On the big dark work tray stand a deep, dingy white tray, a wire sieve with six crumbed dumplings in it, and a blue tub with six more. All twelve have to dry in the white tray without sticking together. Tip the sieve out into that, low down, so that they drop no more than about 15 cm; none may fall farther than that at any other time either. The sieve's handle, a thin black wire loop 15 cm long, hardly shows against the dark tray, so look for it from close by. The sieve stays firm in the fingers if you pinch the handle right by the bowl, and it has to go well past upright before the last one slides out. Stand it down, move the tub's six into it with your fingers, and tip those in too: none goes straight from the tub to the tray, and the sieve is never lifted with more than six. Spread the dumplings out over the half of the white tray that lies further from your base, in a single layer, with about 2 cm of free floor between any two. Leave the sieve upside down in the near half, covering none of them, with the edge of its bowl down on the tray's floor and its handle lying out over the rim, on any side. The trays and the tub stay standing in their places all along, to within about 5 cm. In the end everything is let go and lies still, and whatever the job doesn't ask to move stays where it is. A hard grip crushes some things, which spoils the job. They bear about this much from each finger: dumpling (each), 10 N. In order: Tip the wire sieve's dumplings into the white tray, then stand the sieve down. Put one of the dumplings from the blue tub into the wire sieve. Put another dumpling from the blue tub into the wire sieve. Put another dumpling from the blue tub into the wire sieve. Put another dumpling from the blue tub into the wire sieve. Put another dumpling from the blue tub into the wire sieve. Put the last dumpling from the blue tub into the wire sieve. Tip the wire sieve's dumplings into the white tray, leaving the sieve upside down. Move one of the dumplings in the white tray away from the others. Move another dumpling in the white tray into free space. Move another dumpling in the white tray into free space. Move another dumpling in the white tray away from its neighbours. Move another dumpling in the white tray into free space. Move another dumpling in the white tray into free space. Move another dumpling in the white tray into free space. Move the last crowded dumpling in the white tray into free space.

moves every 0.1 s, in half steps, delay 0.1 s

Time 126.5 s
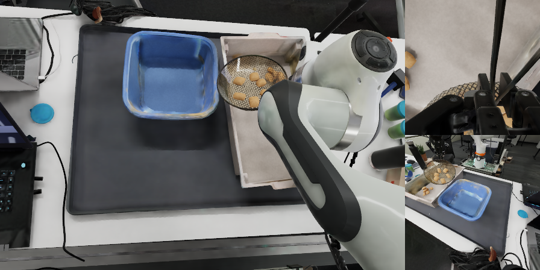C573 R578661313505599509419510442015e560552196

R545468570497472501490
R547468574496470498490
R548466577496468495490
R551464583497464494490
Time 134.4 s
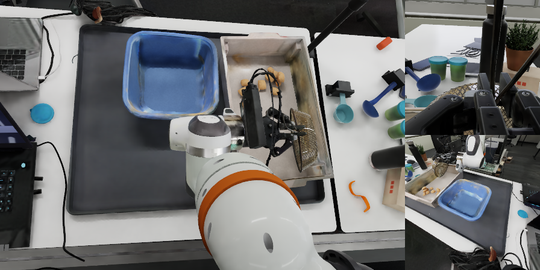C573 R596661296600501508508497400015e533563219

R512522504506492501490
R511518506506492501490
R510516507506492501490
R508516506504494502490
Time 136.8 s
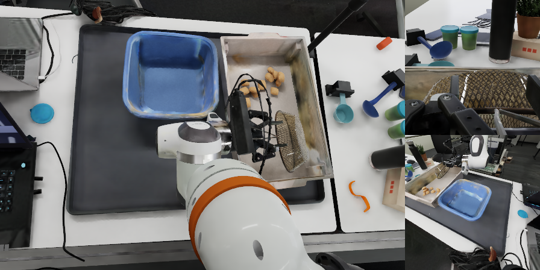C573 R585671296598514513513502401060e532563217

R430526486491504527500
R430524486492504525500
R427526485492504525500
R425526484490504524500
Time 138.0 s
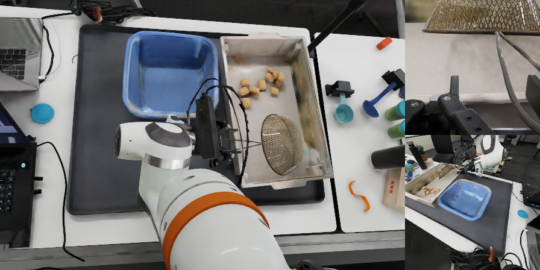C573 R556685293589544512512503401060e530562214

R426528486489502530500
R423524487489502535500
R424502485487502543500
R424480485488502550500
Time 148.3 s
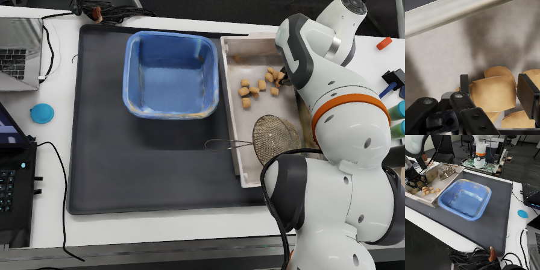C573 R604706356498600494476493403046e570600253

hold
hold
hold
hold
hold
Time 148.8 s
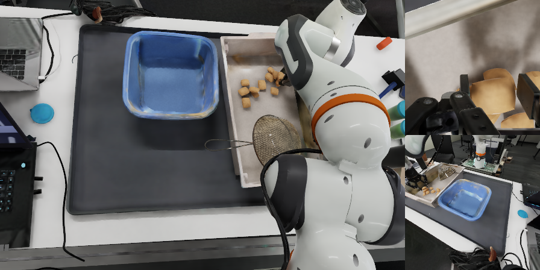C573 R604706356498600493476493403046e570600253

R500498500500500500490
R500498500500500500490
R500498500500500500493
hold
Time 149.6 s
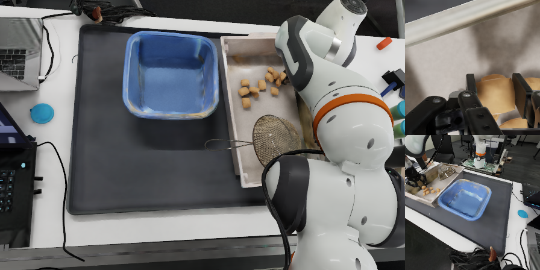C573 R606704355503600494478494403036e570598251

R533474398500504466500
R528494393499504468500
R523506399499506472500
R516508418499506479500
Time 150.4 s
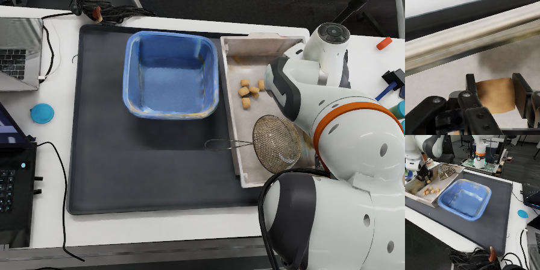C573 R614705336525597493479499402036e563582243

R510510489500508496500
R510510494500506496500
R510512498502506496500
R511516501502506496500
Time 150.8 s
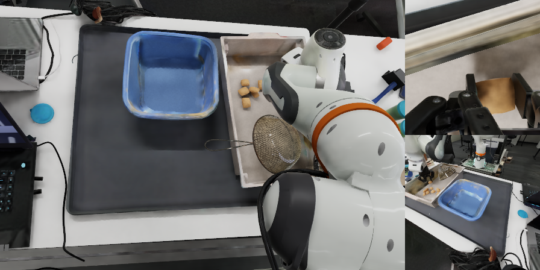C573 R613707335525597493479499402036e562582244

R511518501502506496500
R510520503502506496500
R510516503502506496500
R510512503502506496500
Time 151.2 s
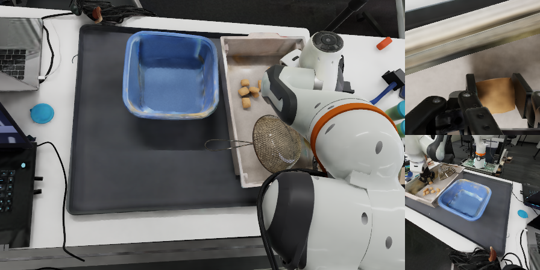C573 R613709334525597493479499402036e563583244

R512506504502508496500
R511504506502508496500
R511502506502508496500
R511502506502506496500
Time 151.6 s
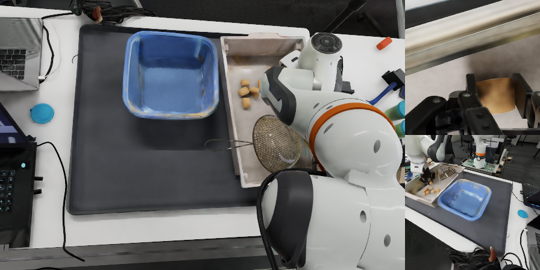C573 R613710334525596493479499402036e562583244

R511502506500506496500
R509502505
R506502505
R502500505
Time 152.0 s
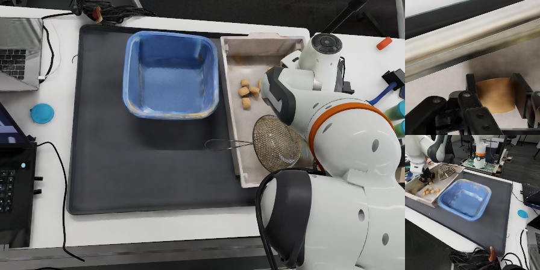C573 R614711334526596493476500403036e562584245

R500500504
hold
hold
R502498496
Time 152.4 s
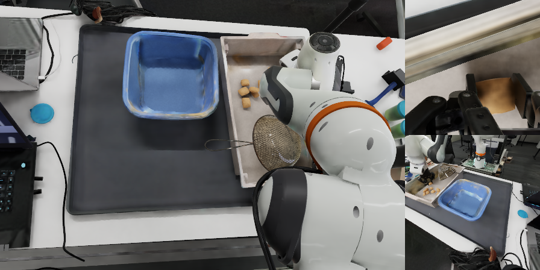C573 R614711335527596493476500403036e562585245

R500498496
R500498496
R500498496
R498498495
R499498497
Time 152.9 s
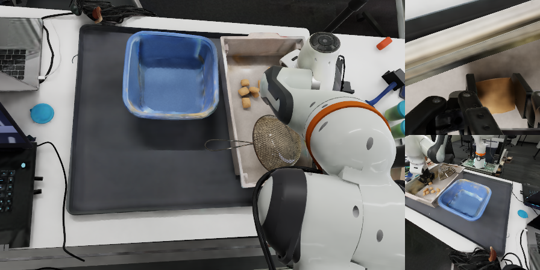C573 R615711335527596493476500403036e562585245

hold
hold
hold
hold
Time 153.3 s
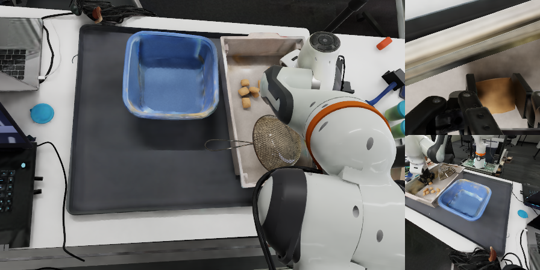C573 R615711335527596493476500403036e562585245

hold
R498498499502498501507
R498498499502498501507
R496454500501500503505
R493410501
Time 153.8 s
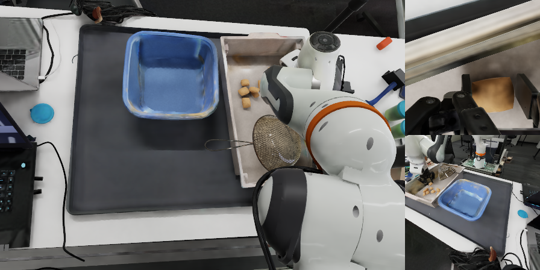C573 R615711335527596493476500403043e562584245

R462410507506506514500
R433426512509512525500
R430460509509514525500
R416488510511518531500
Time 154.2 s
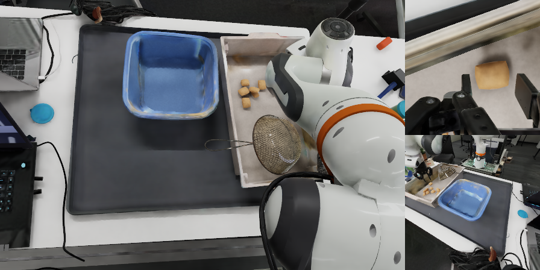C573 R611699337523597494473501404043e562580241

R409504511513520536500
R412508508512518533500
R410504509513520536500
R413500511514520534500
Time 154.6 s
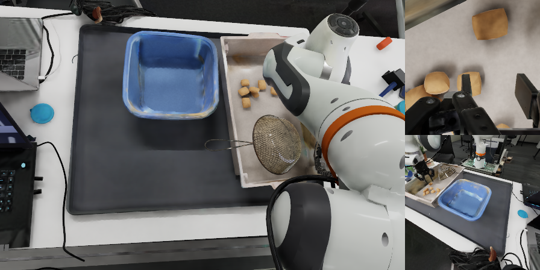C573 R600699340509600498466501406043e563578240

R415498512515520532500
R438496506510516523500
R447496506510514521500
R454498506510514519500
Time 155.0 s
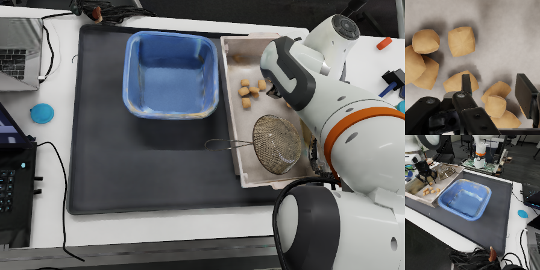C573 R589699343496600501459500409043e564578239

R454498506511512517500
R460498504510512516500
R465498502511510514500
R470498502510510512500
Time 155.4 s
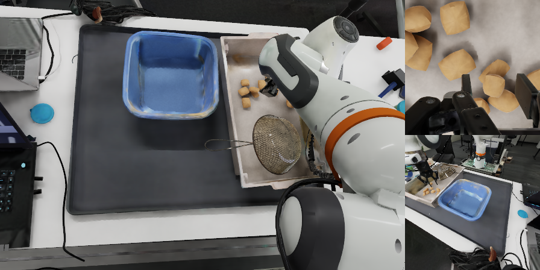C573 R584699344489599504455499411043e565577239

R472498501510510512500
R472498501510508512500
R474498502510508512500
R479498501507506508500
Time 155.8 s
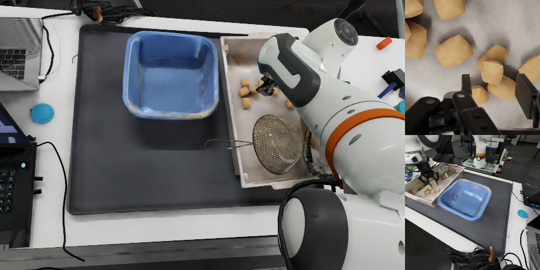C573 R581699345485599506452498412043e565577239

R488498498506506505500
R490498497507504504500
R492498498507504504500
R493498496507504504500
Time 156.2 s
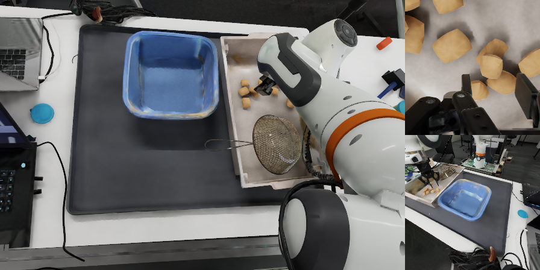C573 R579699345484598507452498412043e565577239

R493498496507504504500
R494498495505502503500
R496498495
R497498496
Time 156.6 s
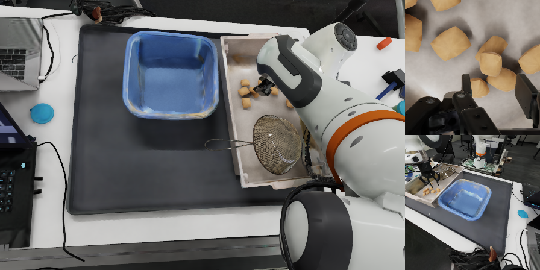C573 R579699345483598509450499414043e565576238

hold
hold
hold
hold
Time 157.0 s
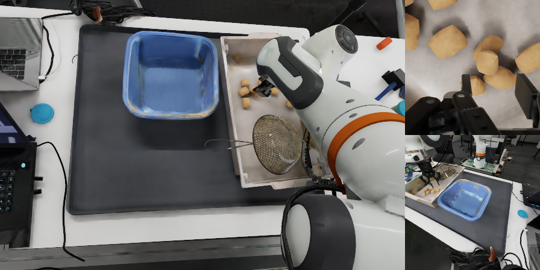C573 R578698344482598510450500413043e565575237

hold
hold
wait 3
R501516503499502502488
R499528502499502502488
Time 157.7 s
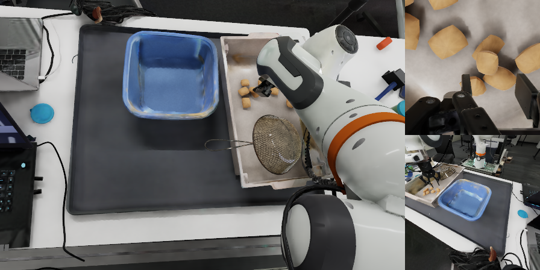C573 R578698344482598510451500413041e565575237

R499538502500500500491
R501536503
R501534503
R501530503
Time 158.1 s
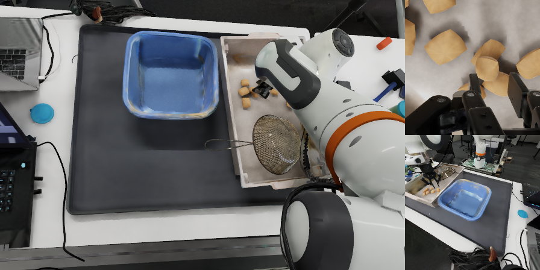C573 R578702344482598510450500413030e566577238

R503526504
R503526504
R502524505
R502524505
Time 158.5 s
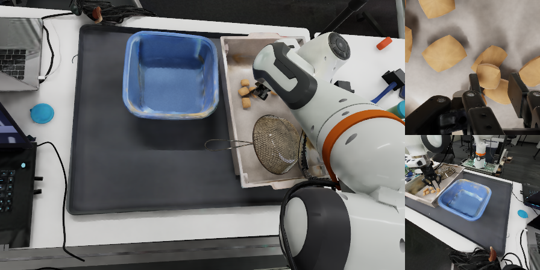C573 R578704344482598510450500413030e566578239

R500520504
R502518505
R502514505
R502510505
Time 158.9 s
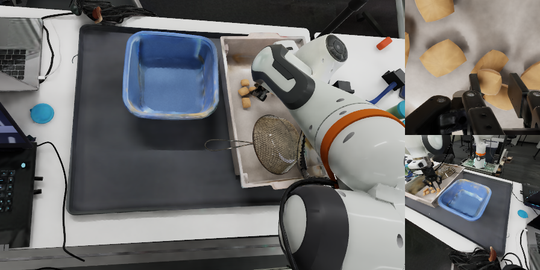C573 R578706344482598510450500413030e566579240

R502508505
R502508505
R502508505
R500506504
R500504504
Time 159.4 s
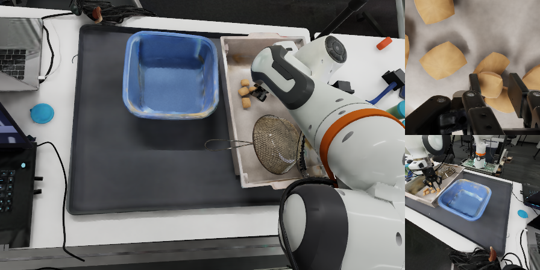C573 R578707344482598510450500413030e566579240

R500500504
R502498505
R500498504
hold
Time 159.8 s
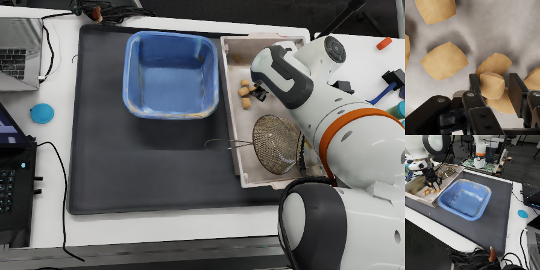C573 R578708344482598510450500413030e566580241

hold
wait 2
R501500498497500501490
R501498498497500501490
R501498498497500501494
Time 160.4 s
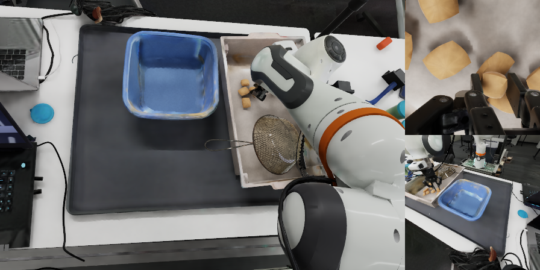C573 R578708345482598511450500413024e566580241

R499498497
R497478505499508502500
R494460515501518503500
R490462528503532504500
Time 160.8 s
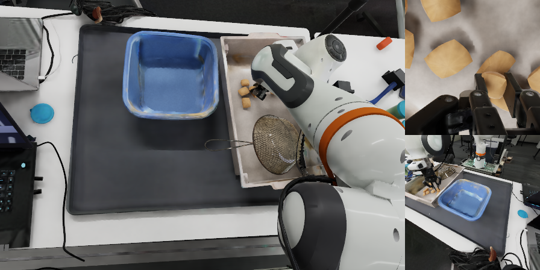C573 R578707346482598511450500414021e566580241

R485468537504542505500
R478478543504548505500
R478486547505552503500
R481494553506554501500
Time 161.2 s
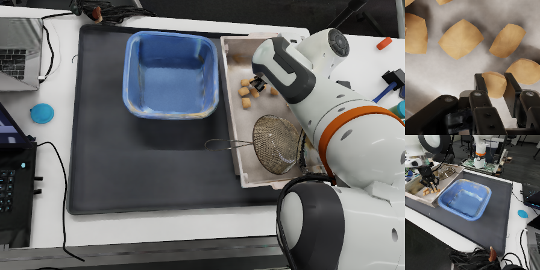C573 R577703351481597516435499424021e565580241

R486500558506554501500
R489504560508554502500
R490504562509556500500
R492504563509556500500
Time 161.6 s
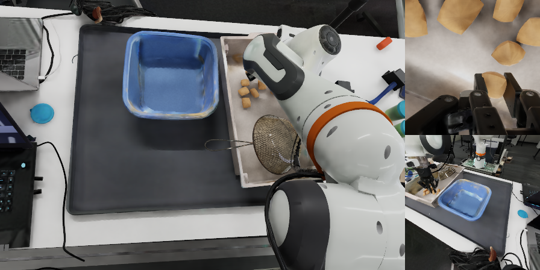C573 R573702358483596522419499442021e563582243

R492502563509556500500
R491504561509552500500
R494506555507548499500
R498516544507536499500
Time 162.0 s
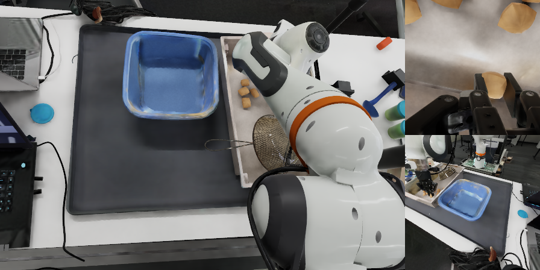C573 R571703366487595528407499464021e559585246

R501522532505526498500
R505526525505518498500
R509518518505514496500
R508514515505512496500
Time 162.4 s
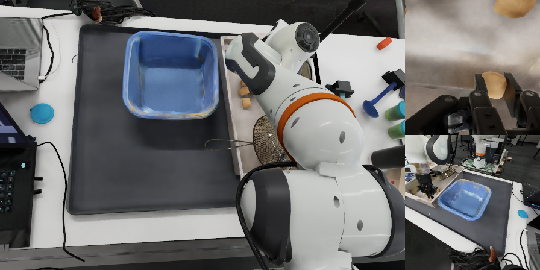C573 R570706370490595530404498474021e557588248

R506512514505510496500
R502514513505508496500
R502512513505508496500
R502512513504508497500
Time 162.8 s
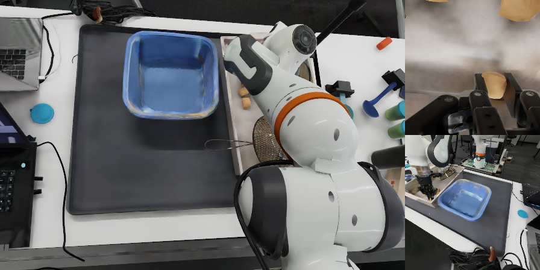C573 R571708370490595531403498476021e557590249

R502510513504508497500
R502506513504508497500
R503502511505506496500
R503498511505506496500
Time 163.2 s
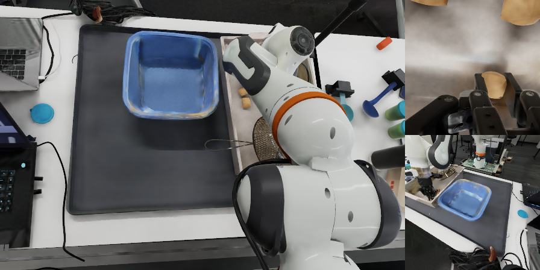C573 R571710370490595531403498477021e557592250

R503496508505506496500
R503498508505506496500
R503498508505506496500
R502498505504504497500
hold
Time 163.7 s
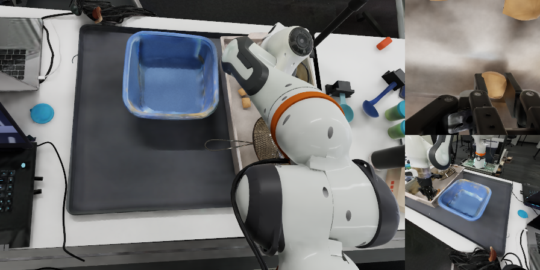C573 R571710372492594532402499478021e556592250

hold
R504500497
R502500496
hold
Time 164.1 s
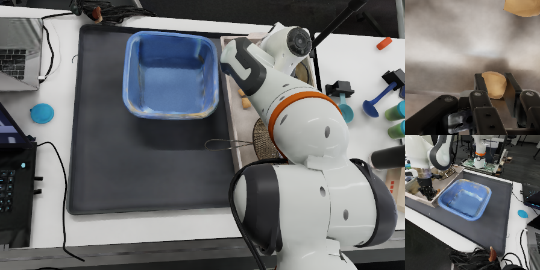C573 R571710372493594533402500479021e556592250

hold
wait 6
R498498499500500500515
R498496499500500500515
R502460496498500499512
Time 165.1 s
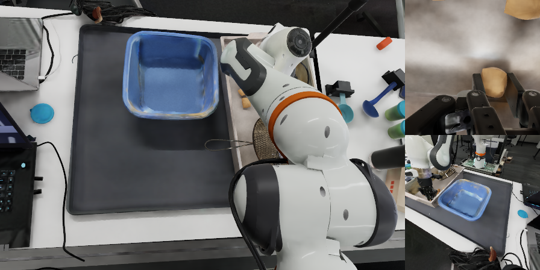C573 R571710372493594533402500479029e556592250

R506424492497502501500
R529424470489510499500
R550440443478516500500
R557466430474518498500
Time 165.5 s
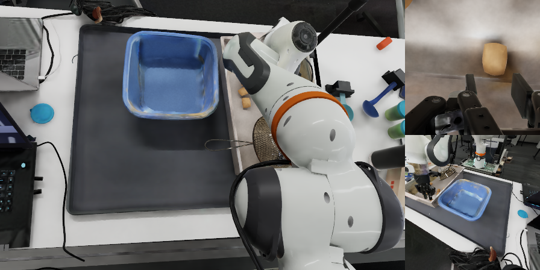C573 R573703372493594533402500482036e555589248

R566488421470520498500
R567498418468522497500
R562500424470520498500
R564496425470520498500
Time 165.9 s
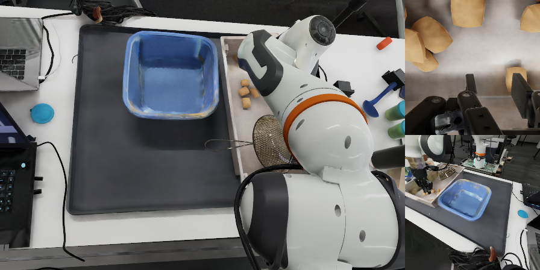C573 R582701364496597523400498492036e556585246

R560494428472520497500
R556492432472518497500
R546492443477516497500
R537494450479512496500
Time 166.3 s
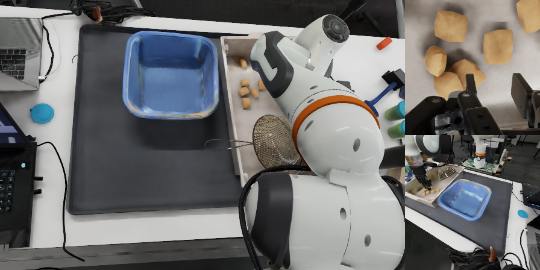C573 R591702356498599513400498502036e557584245

R532496456481510497500
R527498460483508498500
R526498464486508497500
R526498468486506497500
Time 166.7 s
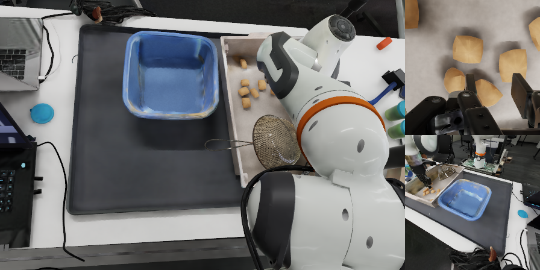C573 R594702351498600507400498507036e558584245

R525498470486506497500
R525500470486506497500
R525500473486506497500
R524500476488504496500
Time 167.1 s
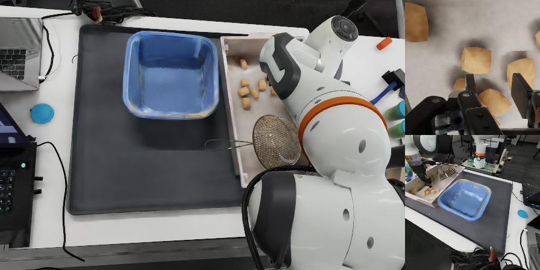C573 R596703349499600504401498510036e558584245

R519498481490504497500
R517498484490502497500
R515498485490502497500
R514498487490500497500
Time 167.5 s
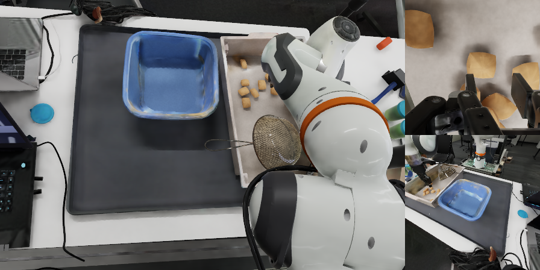C573 R597703348499600503401498512036e559584245

R514498487492500498500
R511496492495500497500
R508496497
R502496501
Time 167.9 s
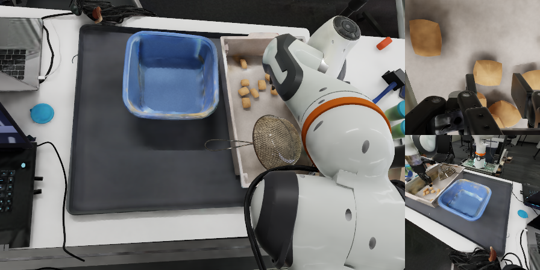C573 R599703346500600500401500512036e559584245

R498498504
R496500503
R496500503
hold
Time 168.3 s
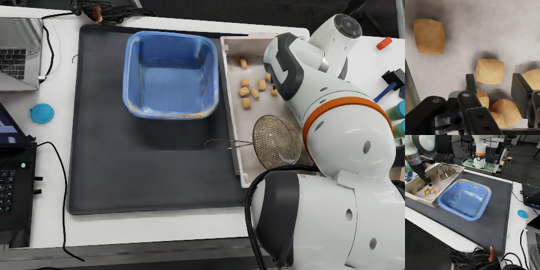C573 R599702346500600499401500512036e559584245

hold
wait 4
R500516500
R499526502
R499536502
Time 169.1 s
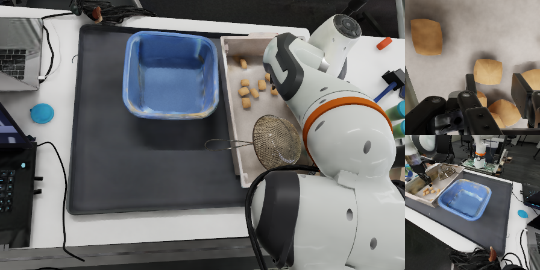C573 R599703346500600499401500512036e559584245

R501532503
R503532506
R504528509
R503526511
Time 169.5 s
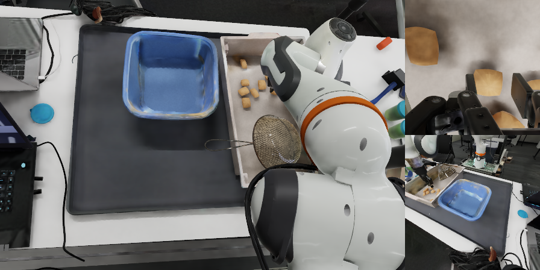C573 R598706345499600498401500512036e560585246

R505526512
R505524512
R505524512
R505520512
